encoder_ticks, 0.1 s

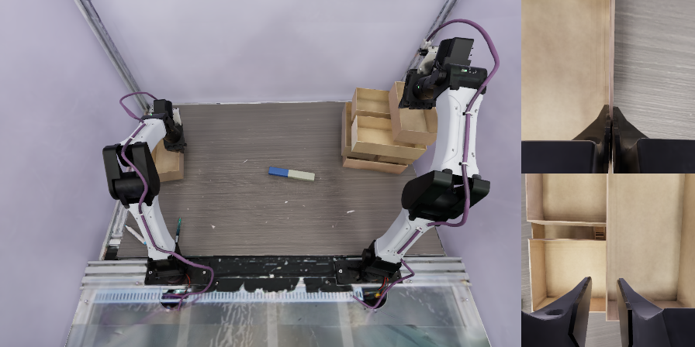R joints -15 106 123 -64 -3 -5, 439 -418 295, 67 -13 -73, -16 -99 3, 27. L joints 6 119 91 -37 -1 -3, 461 354 46, 41 6 -91, 16 -99 0, 3. Camera -113 16 856, 49 2 -87, 0 -100 -3
1872,3255,3445,1324,2019,1989,27,2116,3407,3081,1632,2035,2015,3

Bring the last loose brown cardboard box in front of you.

1940,3052,3091,1507,2001,1949,26,2049,3236,2955,1610,2109,2160,0
